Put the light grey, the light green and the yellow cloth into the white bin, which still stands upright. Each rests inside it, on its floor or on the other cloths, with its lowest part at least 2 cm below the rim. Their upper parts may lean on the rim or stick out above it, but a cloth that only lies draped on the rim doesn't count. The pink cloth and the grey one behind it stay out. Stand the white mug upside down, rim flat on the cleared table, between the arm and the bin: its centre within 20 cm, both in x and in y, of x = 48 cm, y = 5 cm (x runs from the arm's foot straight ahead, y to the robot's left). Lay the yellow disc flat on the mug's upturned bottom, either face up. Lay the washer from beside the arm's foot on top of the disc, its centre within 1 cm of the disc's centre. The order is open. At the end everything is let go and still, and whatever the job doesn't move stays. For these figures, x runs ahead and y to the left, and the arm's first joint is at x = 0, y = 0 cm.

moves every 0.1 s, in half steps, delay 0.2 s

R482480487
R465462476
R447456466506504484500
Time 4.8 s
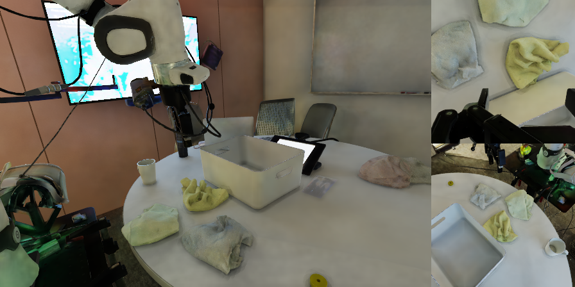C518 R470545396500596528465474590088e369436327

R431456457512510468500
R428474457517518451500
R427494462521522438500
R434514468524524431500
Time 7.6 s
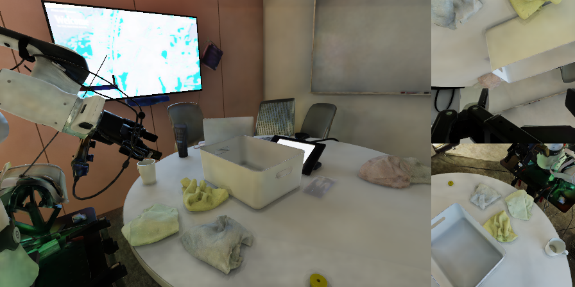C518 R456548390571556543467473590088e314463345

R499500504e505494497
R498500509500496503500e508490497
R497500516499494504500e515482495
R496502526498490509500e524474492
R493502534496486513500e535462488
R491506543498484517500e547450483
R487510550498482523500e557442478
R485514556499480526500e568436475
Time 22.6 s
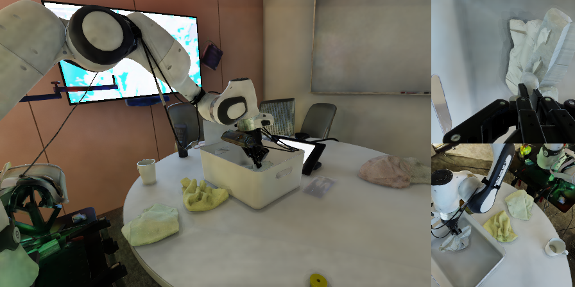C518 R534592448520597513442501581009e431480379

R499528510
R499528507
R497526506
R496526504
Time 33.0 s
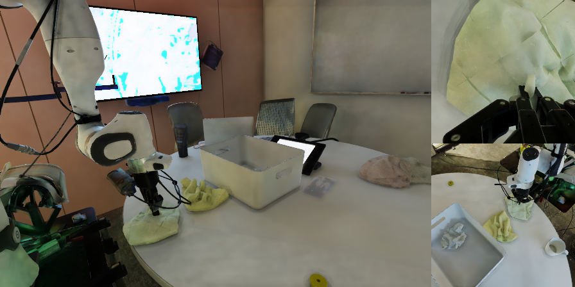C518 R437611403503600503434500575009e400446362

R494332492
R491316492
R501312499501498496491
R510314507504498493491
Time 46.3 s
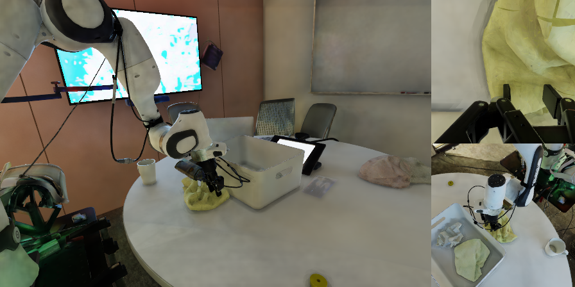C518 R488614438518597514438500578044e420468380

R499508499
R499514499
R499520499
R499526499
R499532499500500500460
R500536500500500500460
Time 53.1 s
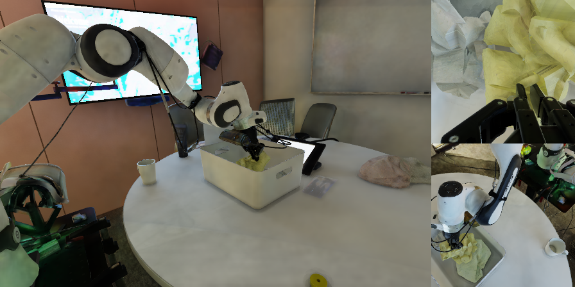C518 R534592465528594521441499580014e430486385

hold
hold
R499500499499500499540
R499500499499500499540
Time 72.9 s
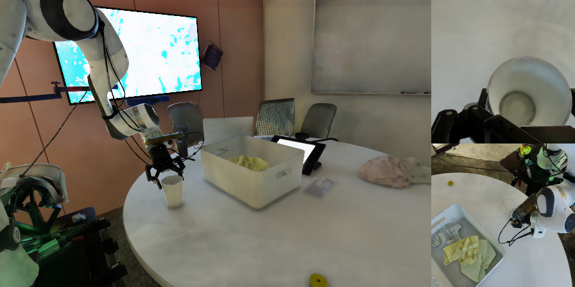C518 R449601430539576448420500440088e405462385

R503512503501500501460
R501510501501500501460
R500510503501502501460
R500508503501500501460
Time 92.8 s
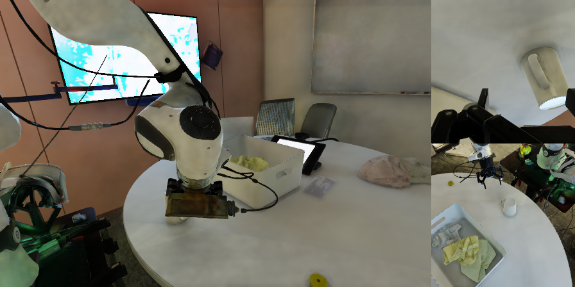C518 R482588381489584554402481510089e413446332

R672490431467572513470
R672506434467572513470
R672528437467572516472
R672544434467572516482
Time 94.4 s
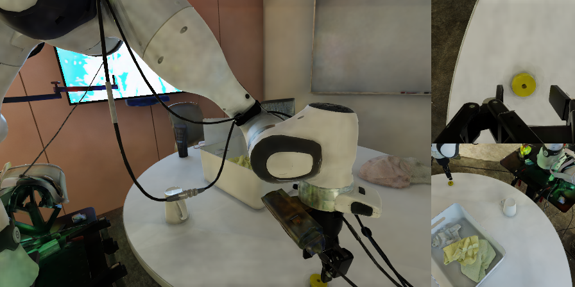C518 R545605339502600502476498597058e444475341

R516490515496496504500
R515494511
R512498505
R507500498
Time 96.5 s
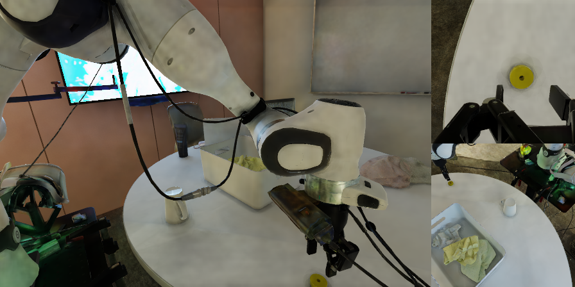C518 R547604341499600500474500597058e445477342

R497496500
hold
hold
R496500499
R494502500
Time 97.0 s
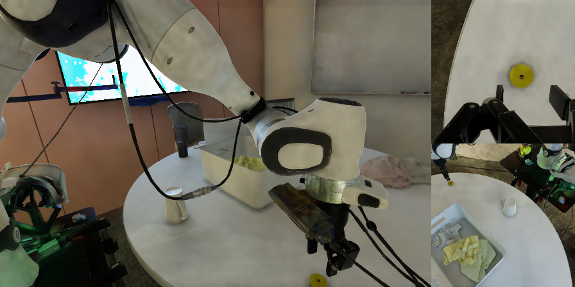C518 R547604341500600500474500597058e445477342

R496502499
hold
hold
hold
hold
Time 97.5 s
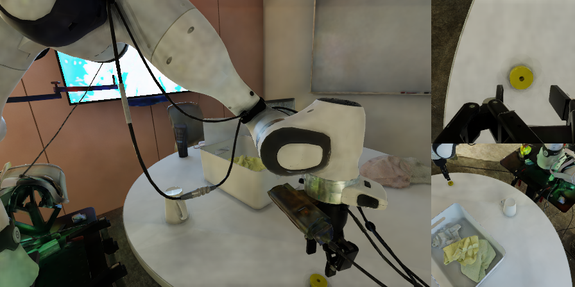C518 R546604341499600500474499597058e445478342

R502522504
R503544508
R505562510500498497500
R512574508
R516576503
R518572500
R521560500
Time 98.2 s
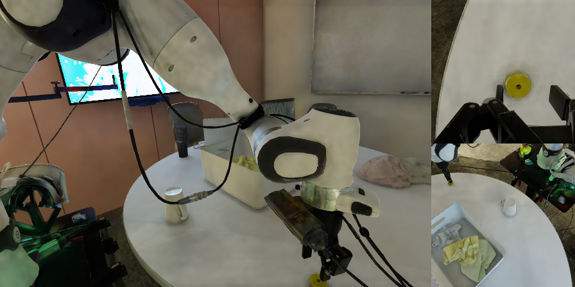C518 R545611342498600500474499597058e446479343

R526548501
R527534503
R530524503
R530518503
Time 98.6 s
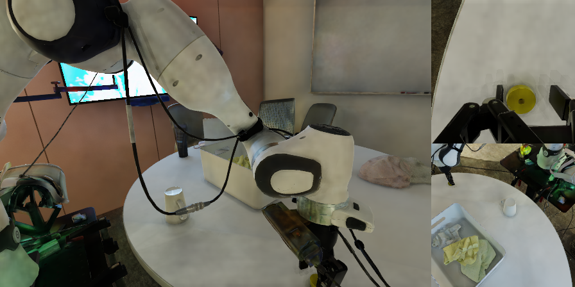C518 R543617342498600499474500597058e447482343

R530516503
R529516504501500496460
R527518503501500496460
R524518503501500496460
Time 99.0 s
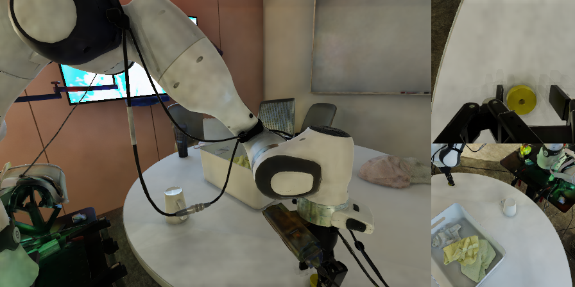C518 R544617342498600499474500596056e448483343

R517516502503500497460
R510510501501500499464
R506510500501500499465
R503510500500500500465
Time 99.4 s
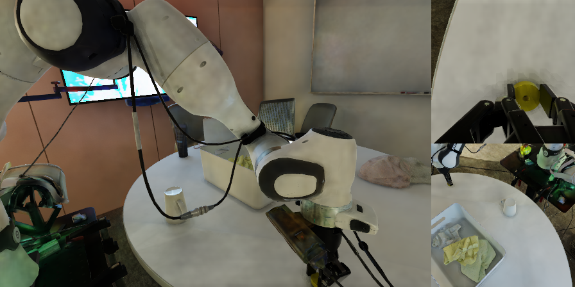C518 R547618342500600500474500596035e449485343

R500510500500500500465
R497510500
R497510500
R497510500
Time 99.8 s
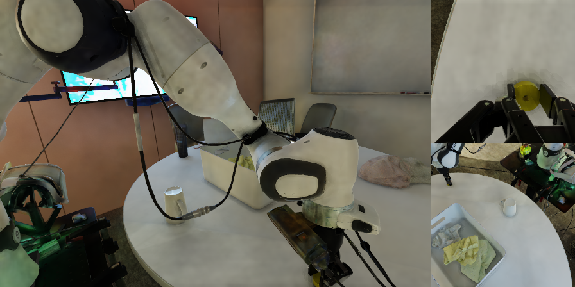C518 R548618342500600500474500596035e449485343

R497510500
R497510500
R497510500
R497510500
R497510500
R496510499
R496510499
R496510499
R496510499
R490474505499496501490
R484440509499492501490
R451406534499488501490
R415376559499484501490
R377358578499482504490
R350350583499482504490
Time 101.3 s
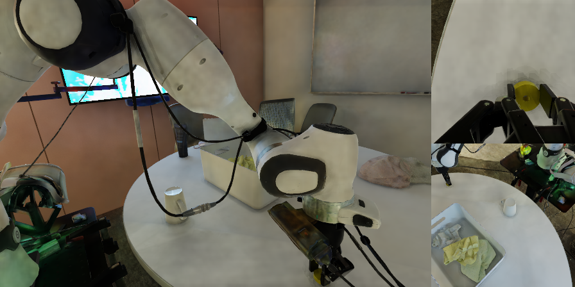C518 R547610347502600501468500595035e444478345

R334352580496482504490
R327356571496482504490
R321374568495482503490
R315390568495484503490
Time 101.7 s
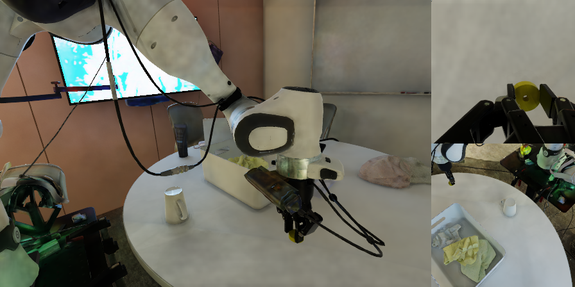C518 R534594361501600503460498592035e434465348

R311416573495484503490
R309438579493486502490
R309458581494486500490
R313470583496486499490
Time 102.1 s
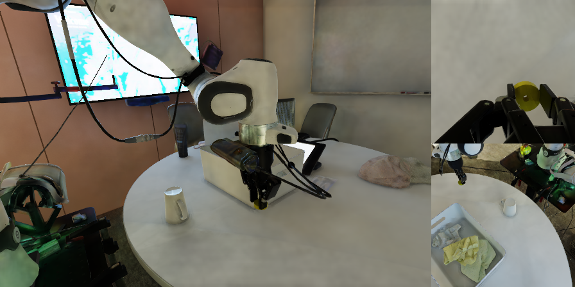C518 R510582378499600502450498587035e417450350

R318476581494486497490
R323476578494486497490
R326474578496486496490
R330474576497486495490
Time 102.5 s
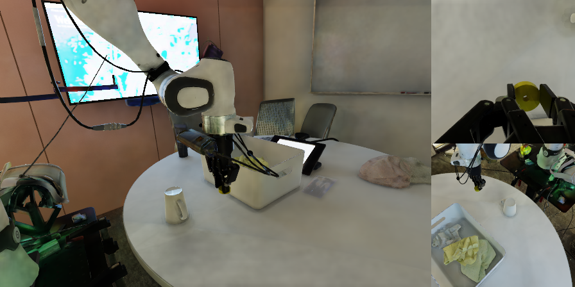C518 R490581392498600502443497582035e406444350

R336474573497488495490
R340476568495488493490
R369490547495490493490
R398504527495494493490
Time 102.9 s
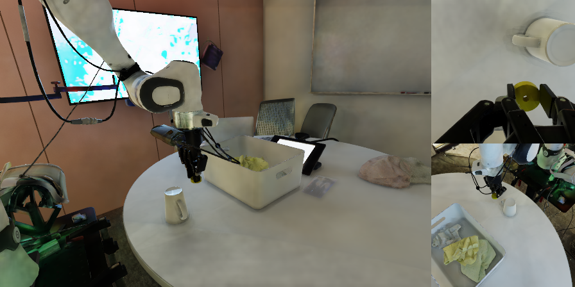C518 R465580411498600502436497576035e397441351

R439506499496498496490
R466502481496500496490
R483496474496502496490
R487494475497502495490
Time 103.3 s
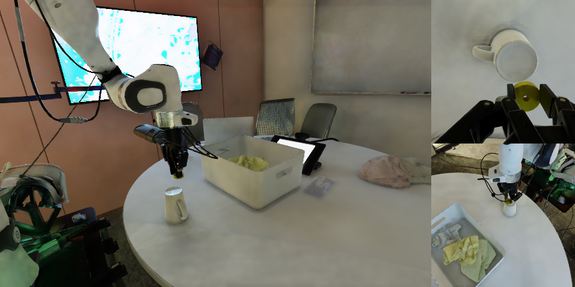C518 R456582415498600502433497574035e393440351

R489492477497502495490
R487494475496502496490
R489492477496502496490
R492490482
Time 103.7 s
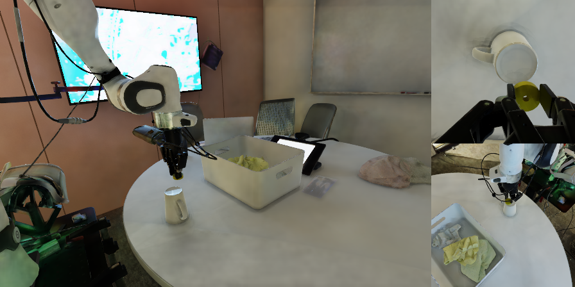C518 R456582415498600501433498574035e393440351

R495490490
R498492496
hold
hold
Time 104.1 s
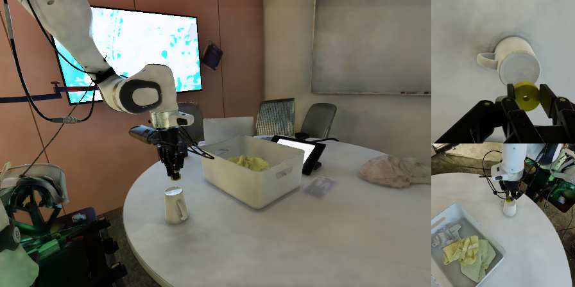C518 R455581412500600500434500575035e391439349

R500504503
R500504503
R500504503
R500504503
R500504503
R500504503
R500504503
R500504503
R501504501
hold
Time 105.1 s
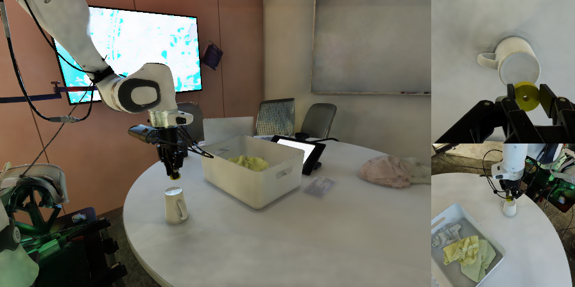C518 R454580412500600500434500575035e390439349

R503500503
R504498504
R504498504
R503498503
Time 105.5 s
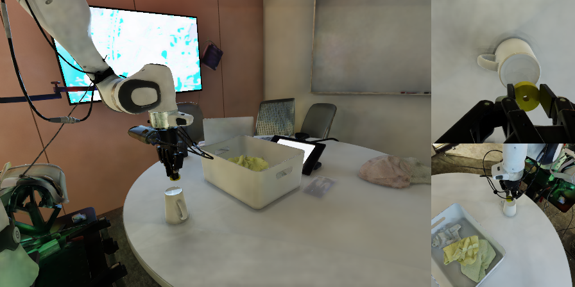C518 R454581412500600500434500575035e391439349

hold
hold
hold
hold
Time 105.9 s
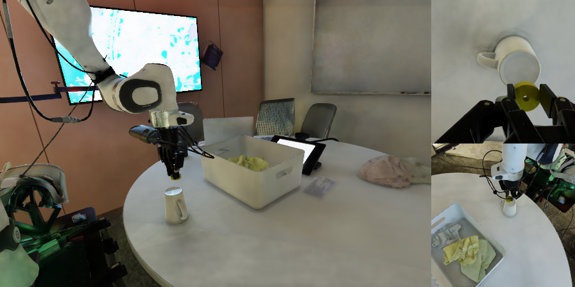C518 R455581412500600500434500575035e391439350

R490512491
R481524483
R478538480
R478546480
R485546487
R491542492
R496532496
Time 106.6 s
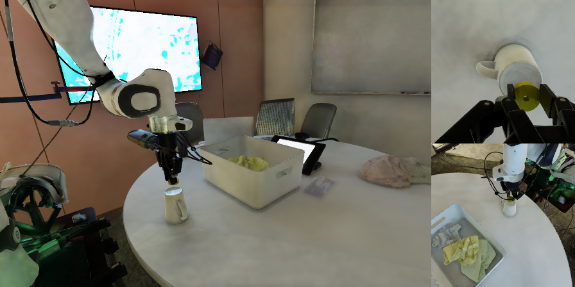C518 R452586410498600499434500575035e393440351

R497524497
R499518499504502496490
R500514497504502496490
R500510497504502496490
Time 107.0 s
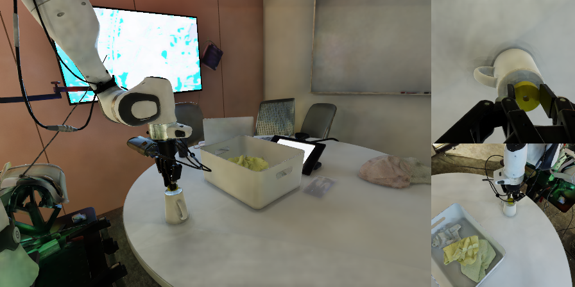C518 R452590410498600499433500575035e395441353

R498506496
R498504496
R498502496
R498502496
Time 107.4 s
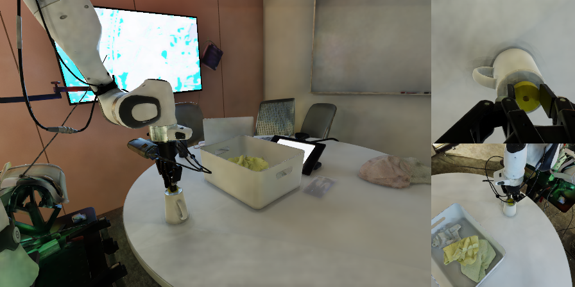C518 R452591410498600499433499575035e396441353

R498502496
R497502495
R497500495
R495500493
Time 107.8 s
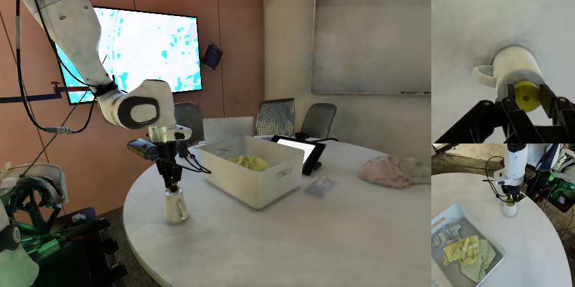C518 R452591410500600500434499575035e396441353

R495500493
R495500493
R495500493
R495500493
R497500495
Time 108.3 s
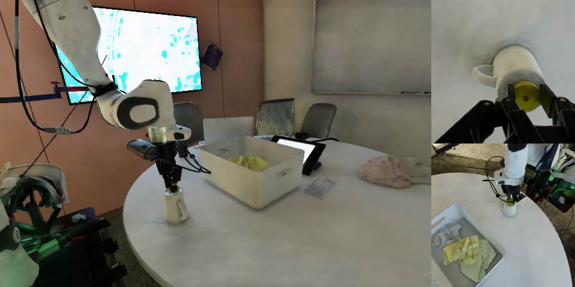C518 R452591410500600501434499575035e396441353

R497500495
R498500496
hold
hold
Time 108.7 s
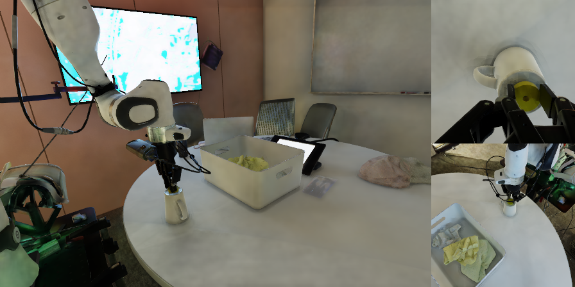C518 R452591410500600501434500575035e396441353

hold
hold
R500500503500500500520
R500500506500498500520
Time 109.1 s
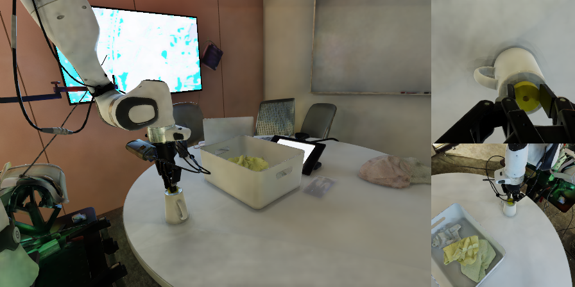C518 R452591410500600501434500575035e396441353

R500500506500498500520
R503498508500498500513
R506466511
R506436511
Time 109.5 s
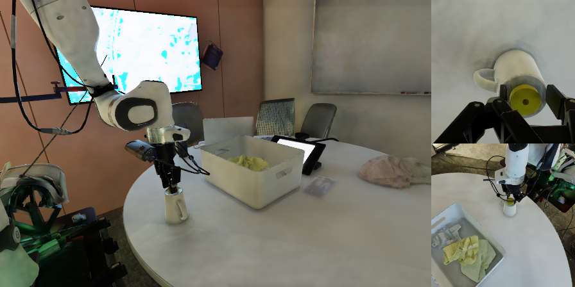C518 R451592409500600500434500575055e395441352

R475426513491496510477
R443422519481494518477
R400444528469490531479
R368470537460488539489
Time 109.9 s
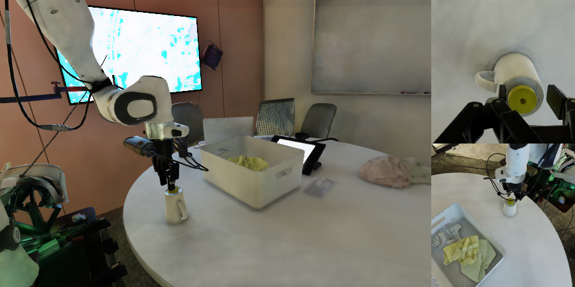C518 R445585408494600492432502573038e391440351

R347492545454486545500
R340508550450486550500
R339518554451486552500
R338524559449488557500
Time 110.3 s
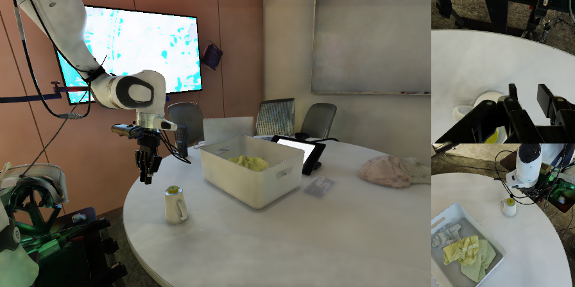C518 R423582408477591466425506566031e392441356

R350538551453492552500
R358548542460494548500
R386566519474498535500
R406576500483500525500
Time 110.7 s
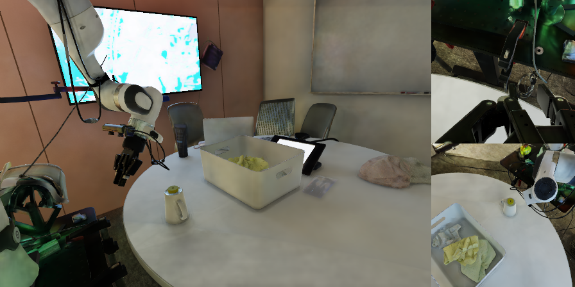C518 R403586410464576446420505560031e398447367

R431572487491504516500
R445568486496506510500
R462546498502506507500
R474526509503506503500e491510519
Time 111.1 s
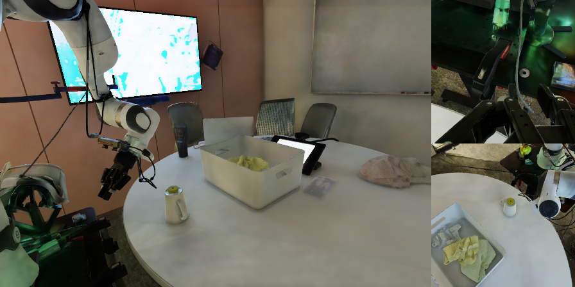C518 R391598405458566438418502558031e405455376

R484512518504506501500e487502512
R487504523504504501500
R489502525506504503500
R489502525506504503500
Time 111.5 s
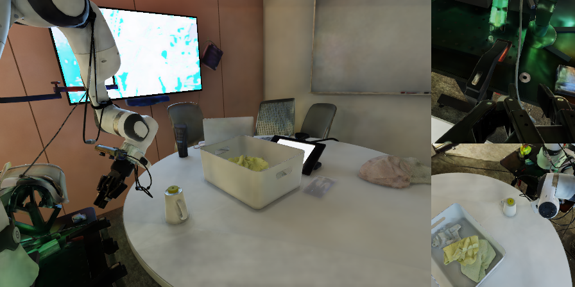C518 R390600403457566438419502558031e405456378

R493500520506504503500
R498498514
R502498510
R503496505
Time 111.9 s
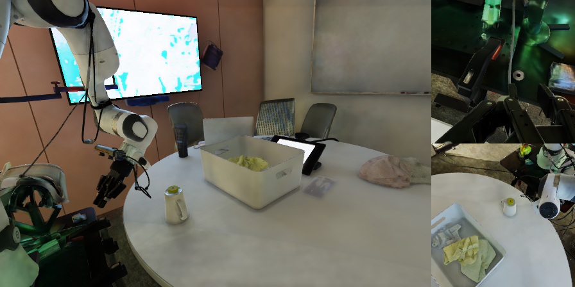C518 R388600406456567440420501560031e404456378

hold
hold
hold
hold
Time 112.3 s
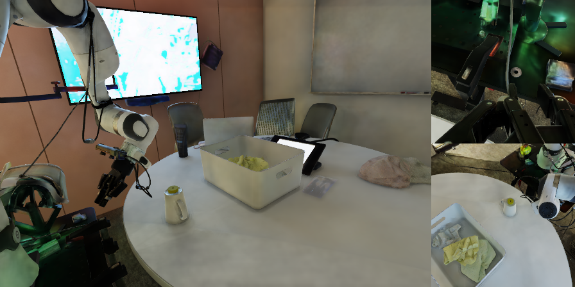C518 R389600407455567441420500560031e404456378

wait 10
R489510482497500500500
R478520467496500502500
R469530456
R465540452496500502500
R462544455497500503500
